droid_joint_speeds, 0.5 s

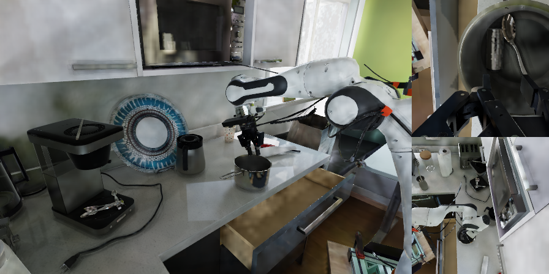R joints -32 28 -1 -75 -1 83 80, 500 -335 149, -33 17 -93, 85 -38 -37, 42. Camera 323 539 561, 40 -84 -36, -90 -43 0

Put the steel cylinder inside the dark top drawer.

[0.01, 0.00, 0.00, 0.00, 0.00, 0.00, 0.00, 0.52]
